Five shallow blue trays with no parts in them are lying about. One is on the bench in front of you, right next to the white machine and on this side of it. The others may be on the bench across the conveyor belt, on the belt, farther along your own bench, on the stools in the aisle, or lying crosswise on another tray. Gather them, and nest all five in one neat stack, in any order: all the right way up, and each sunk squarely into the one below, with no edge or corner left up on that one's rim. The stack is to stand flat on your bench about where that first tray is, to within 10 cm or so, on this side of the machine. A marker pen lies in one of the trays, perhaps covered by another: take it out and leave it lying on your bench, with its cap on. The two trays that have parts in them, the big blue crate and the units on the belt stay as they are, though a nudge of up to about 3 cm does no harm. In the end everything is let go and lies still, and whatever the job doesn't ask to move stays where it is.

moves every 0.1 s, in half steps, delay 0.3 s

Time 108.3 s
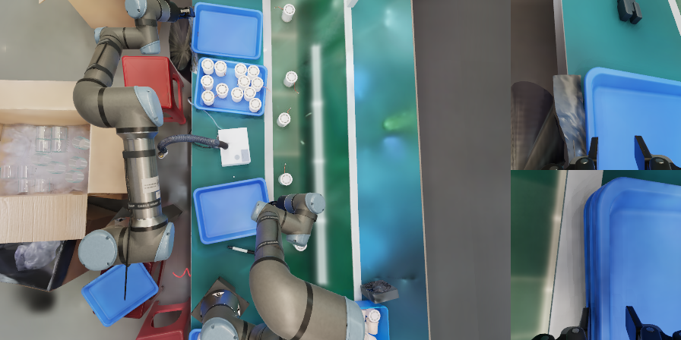C583 R546797231460591493410459485037 L460788446551574544585449488035

R514462502
R513466501
R513464501502500499513
R513460501502500499513
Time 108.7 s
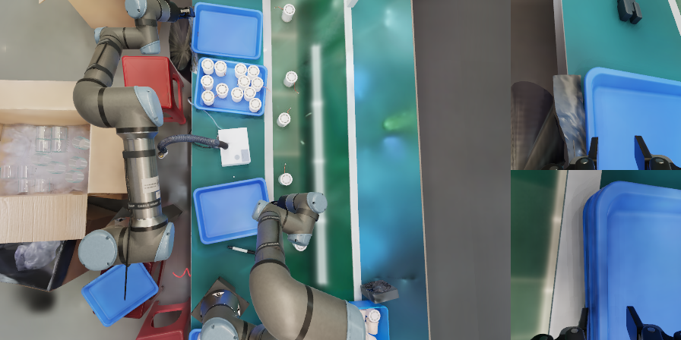C583 R547794231459591492410459486037 L460788446551574544585449488035

R511466502502500499513
R511462502500500500532
R510460500500502500523
R508466501500502500519
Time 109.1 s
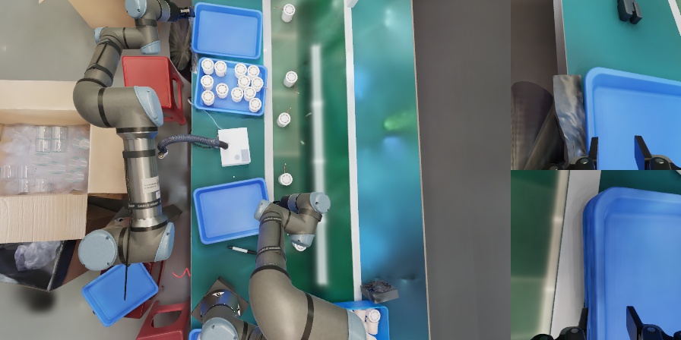C583 R548790231459591493410459485042 L460788446551574544585449488035

R508462501500502500537
R508458501500500500525
R507466500500500500518
R507474500500500500518
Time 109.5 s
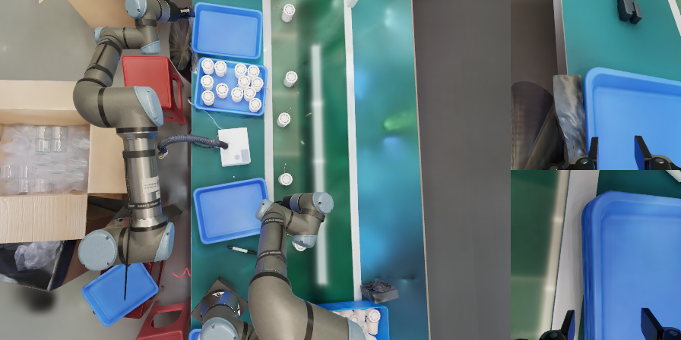C583 R549786231459591493410459486066 L460788446551574544585449488035

R504482499500500500506
R504490499
R502494499
R502496499
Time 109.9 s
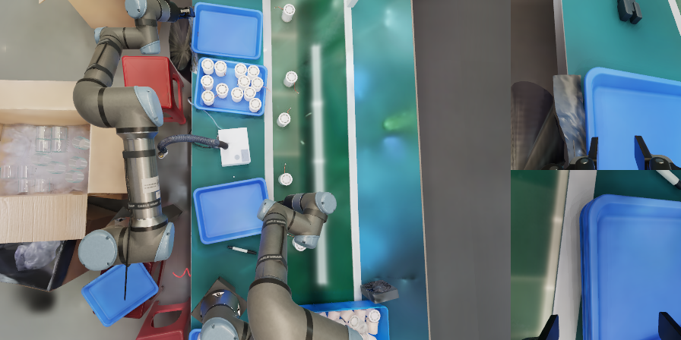C583 R550782231459591493410458486087 L460788446551574544585449488035

R502496499
hold
hold
hold
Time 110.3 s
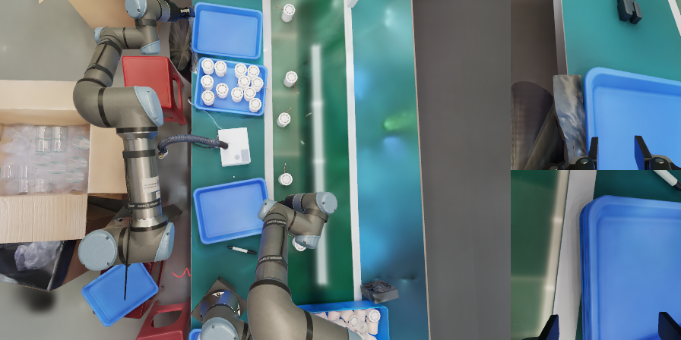C583 R550782231459591493410458486087 L460788446551574544585449488035

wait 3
R522498497500506497500
R586488484501518487500
R679470455500538476500
R777446418498558460500
R745450424498552465500
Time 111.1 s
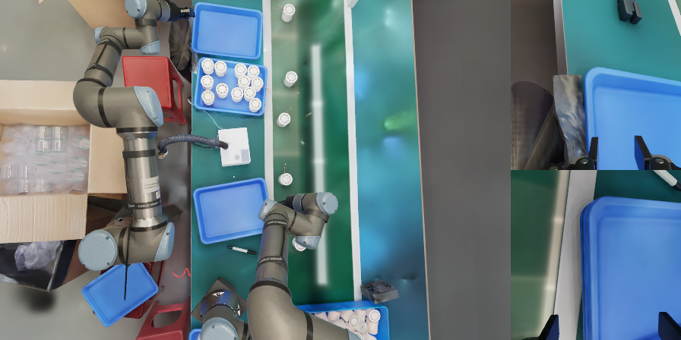C583 R551781231459591493410459486087 L460788446551574544585449488035

R795430374495564457500
R721446397497550468500
R759428347494560463500
R694442376495546472500
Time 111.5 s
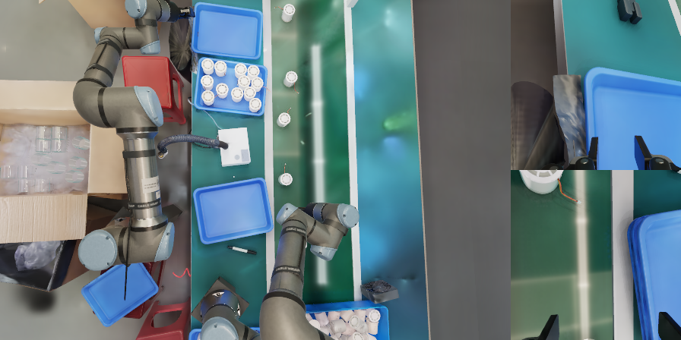C583 R577777224471596499405471504087 L460788446551574544585449488035

R720426333493556466500
R662442369494542475500
R666436347493546473500
R637444365494540477500
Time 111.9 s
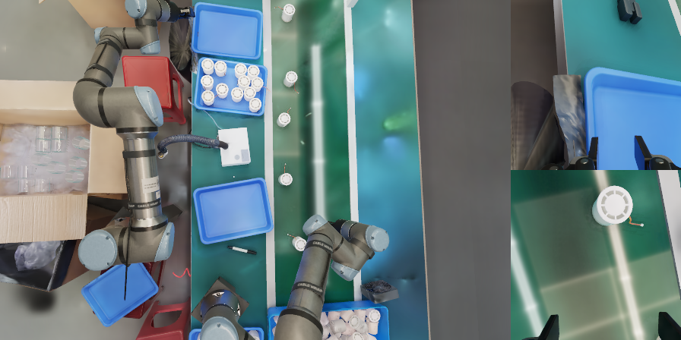C583 R605770209485599502405485526087 L460788446551574544585449488035

R601456397495530482500
R565470432496520488500
R535482463498510494500
R519490482
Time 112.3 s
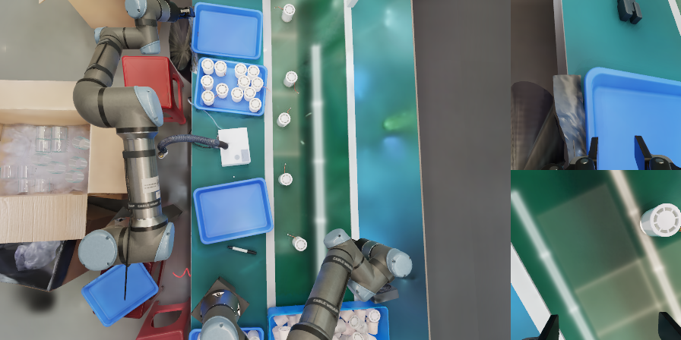C583 R625762192496600501410496543087 L460788446551574544585449488035

R510494493
R505496497
hold
hold
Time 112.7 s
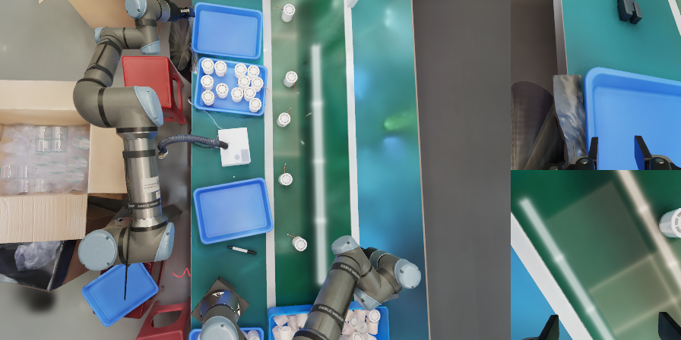C583 R631760185499600500413499549087 L460788446551574544585449488035

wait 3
L499510496495500506500
L500520493490500514500
L501532487484500523500
L504538485482502530500
L504538485480502531500
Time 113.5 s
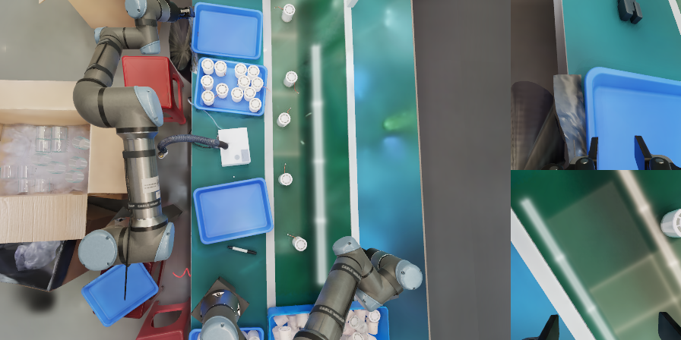C583 R631759185500600500413500549087 L459789446550575544585449489035

L503542483480502534500
L505548482478502535500
L504540485482502530500
L504536488486502525500
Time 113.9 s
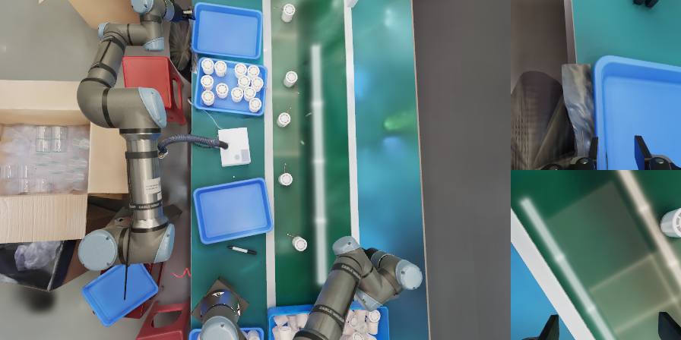C583 R631759185500600500413500549087 L460792445542582538590458492035

L503532490487502519500
L507534495492502513500
L507538500494502509500
L510540503496502505500
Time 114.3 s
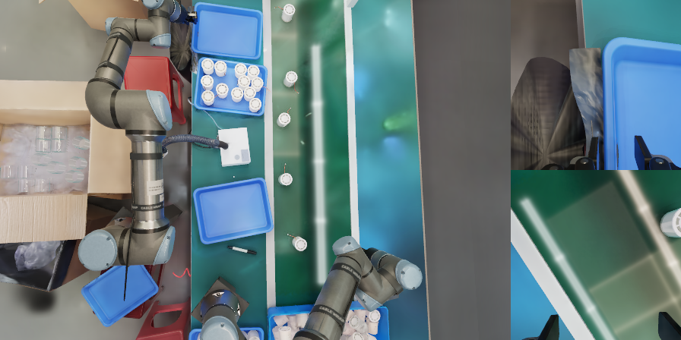C583 R631759185500600500413500549087 L460797443531590531595469494035

L512540506
L512540506
L512538506
L509528506
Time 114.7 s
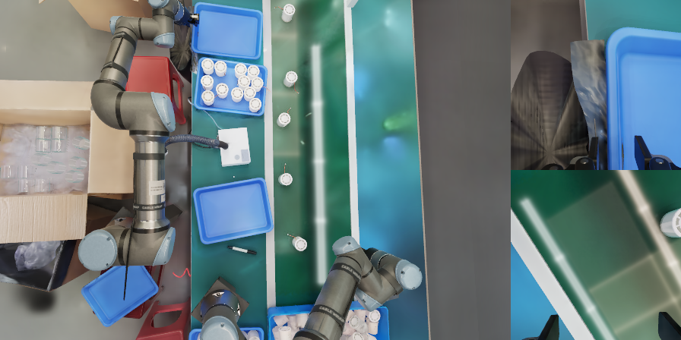C583 R631759185500600500413500549087 L460801443528592529596473494035

L507520503
L504512502
L503508500
L502506499
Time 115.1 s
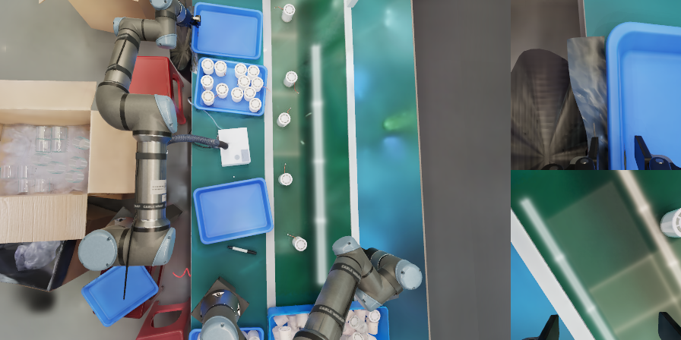C583 R631759185500600500413500549087 L462805444527592528596473494035

L502506499
L502504499500500500466
L502502499500500500466
L502500499500500500466
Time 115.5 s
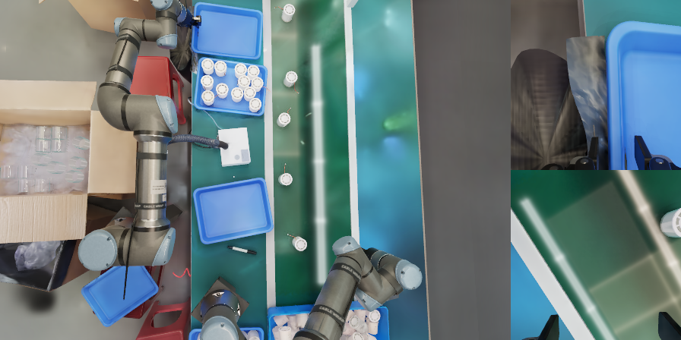C583 R631759185500600500413500549087 L462806444527592528596473494035

hold
L501486502499500496475
L502474506500500493486
L501464509499500488486
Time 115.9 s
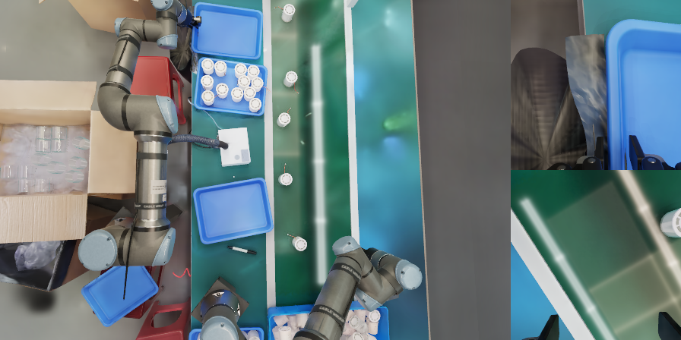C583 R631759185500600500413500549087 L462806444527592528596473494020

L499452513500500486486
L496454512501498487490
L496452515501498487490
L496450515501498487490
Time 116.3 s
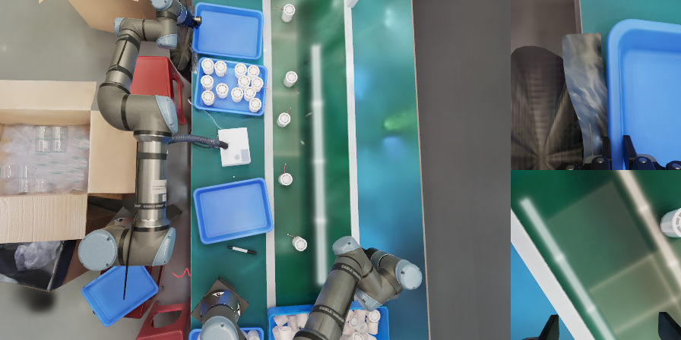C583 R631759185500600500413500549087 L463805444530592527596471494014

L496448515500500486490
L497444517501500484490
L498452514501500487490
L498462511501500492490
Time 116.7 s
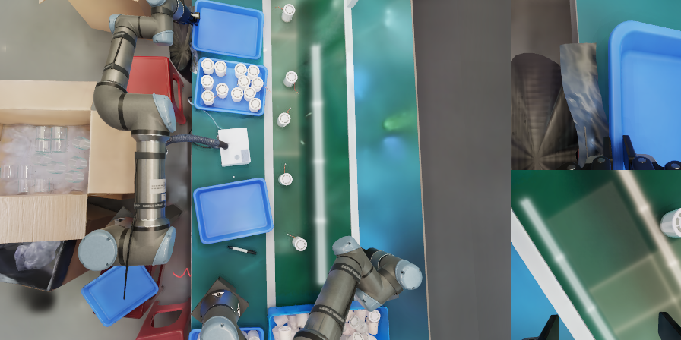C583 R631759185500600500413500549087 L463801445534590527594466494013

L496474508
L497480507
L496484505
L496486505
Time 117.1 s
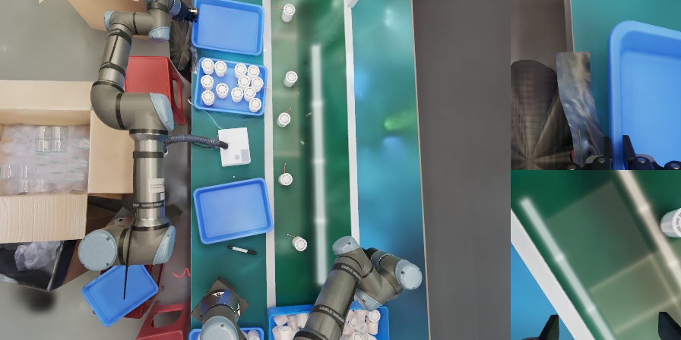C583 R631759185500600500413500549087 L463796446539588527592461494013

L496488505
L498490504
L497494502
hold
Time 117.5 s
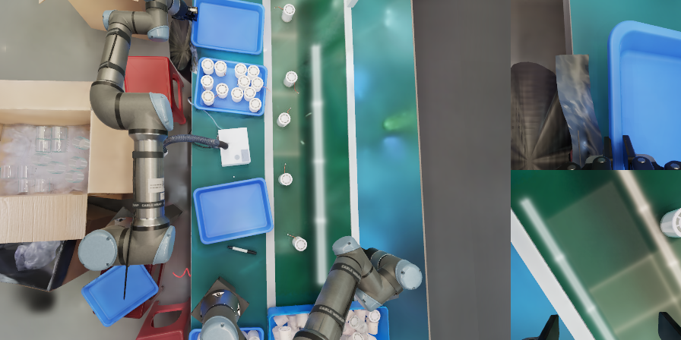C583 R631759185500600500413500549087 L463795447540588527592460494013

hold
hold
L502504499
L502506499
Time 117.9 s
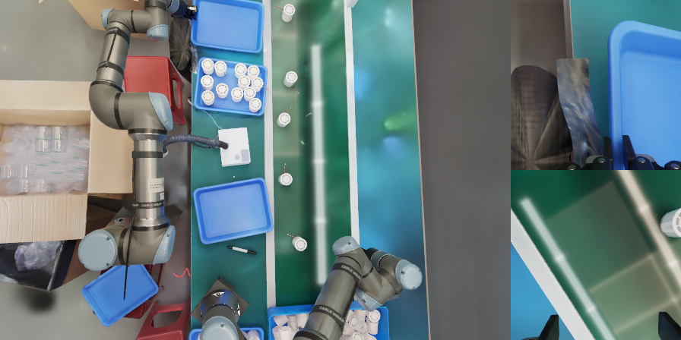C583 R631759185500600500413500549087 L462794447540588528592460494013

L502506499
L502504499
L502504499
L500506497
L500506497
L502504499
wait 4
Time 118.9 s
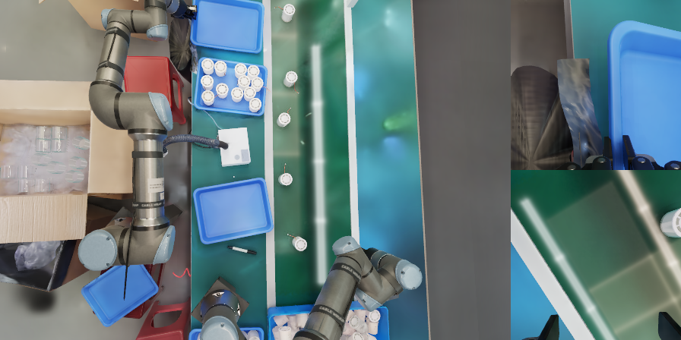C583 R631759185500600500413500549087 L462794447540588528592460494013

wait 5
L502494496
L514476488496498498490
L529448475494498495490
L548410457490496492490
L567376431486494490490
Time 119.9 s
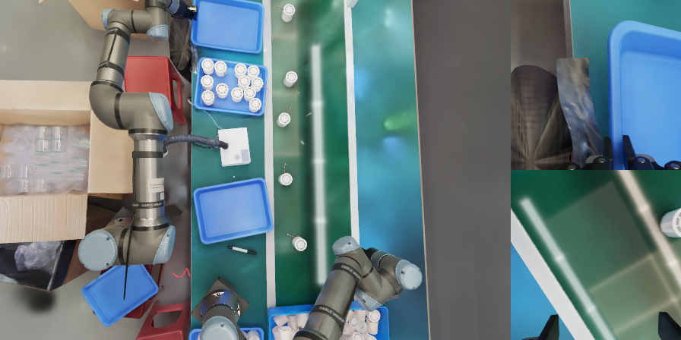C583 R631759185500600500413500549087 L462794447540588527592460494013

L583350403482492488490
L593328371478492486490
L601314341477490484490
L579354369482492488490
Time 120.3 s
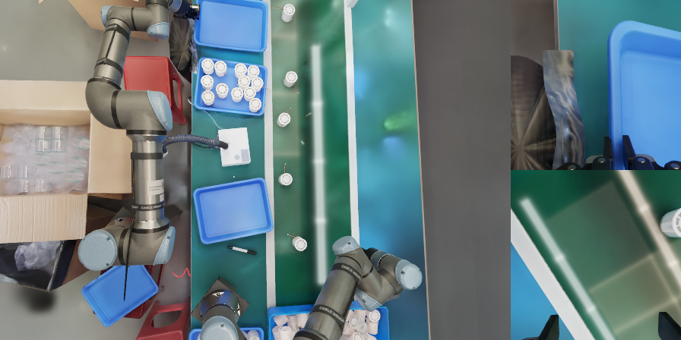C583 R631759185500600500413500549087 L467786442541588524591458497013

L579354347482492488490
L576356327480492489490
L578352298478492489490
L562382334481492491490
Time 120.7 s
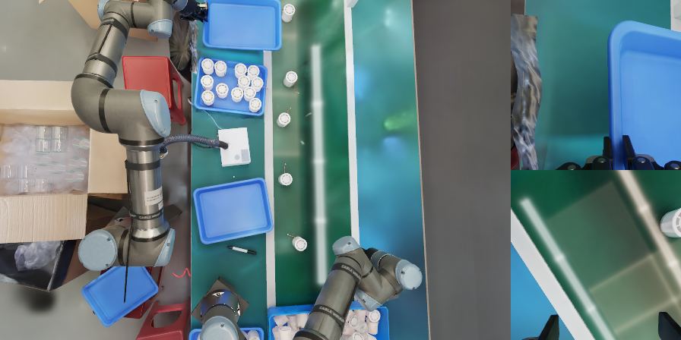C583 R631759185500600500413500549087 L478766427546587518588453505013

L558390325481492491490
L551402322481492491490
L547410323483494493490
L539422336485494493490
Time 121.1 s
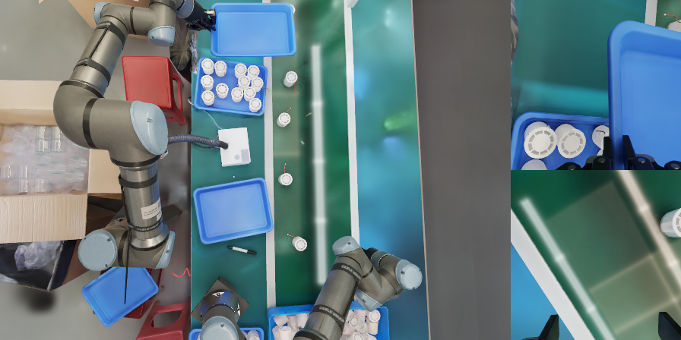C583 R631759185500600500413500549087 L487750406549586512586450512013

L529440370489496495490
L520460413492496496490
L512476448
L508486473
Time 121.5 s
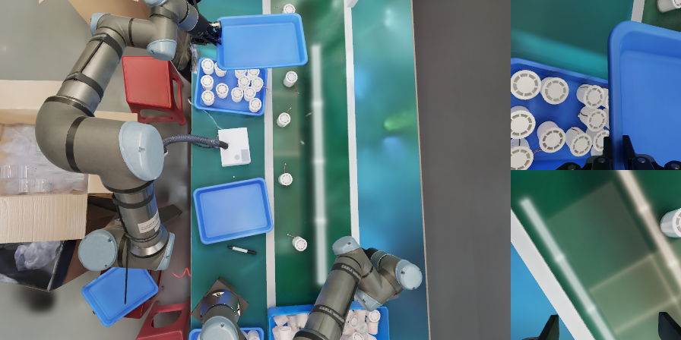C583 R631759185500600500413500549087 L493739386551586508584448518013

L502492486
L503494493
L500496497
hold
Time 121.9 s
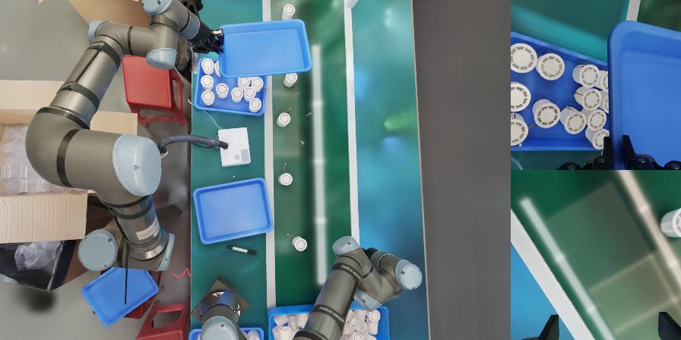C583 R631759185500600500413500549087 L494736378552585506583448521013

hold
hold
hold
hold
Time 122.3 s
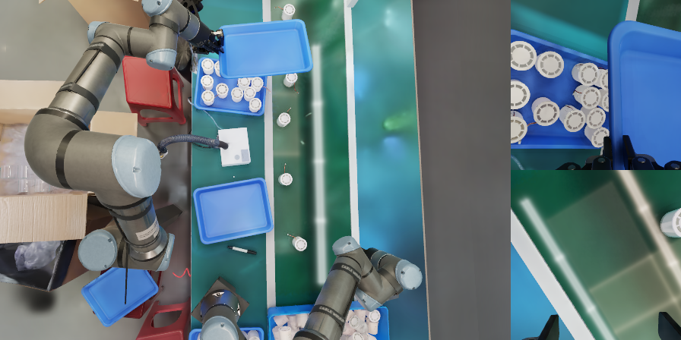C583 R631759185500600500413500549087 L495735377552585506583448521013

hold
L503502498501502502490
L510506490501508502490
L525512480504516502490
L539520465506526505490
L556528448507536507490
L574538431509546509490
L588548414510556510490
L601556397512566511490
L611562380512576511490
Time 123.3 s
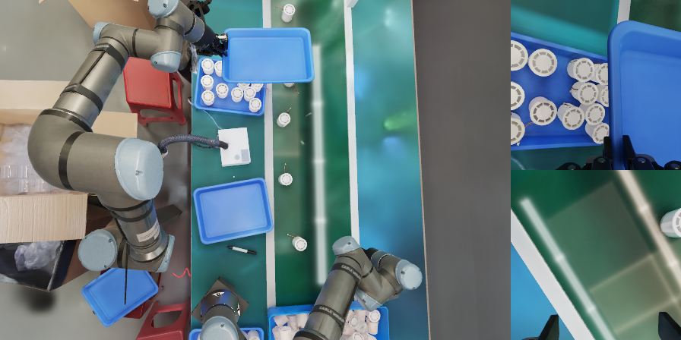C583 R631759185500600500413500549087 L499736374551586504585449511013

L619566363515586511490
L622570346515594511490
L624574332514602510490
L624576318516608509490
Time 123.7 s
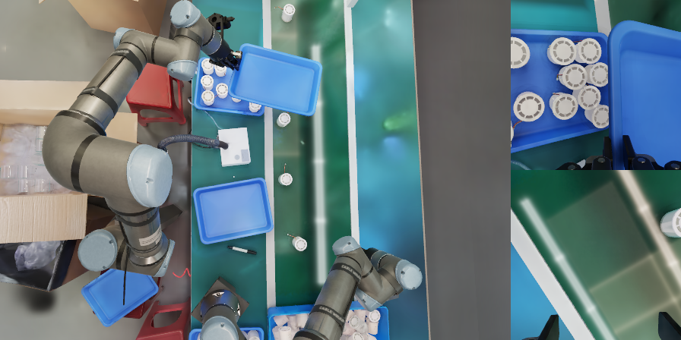C583 R631759185500600500413500549087 L511742362548588495587452486013

L620578306515614507490
L614578293513618505490
L605578284512622504490
L598576277508626501490
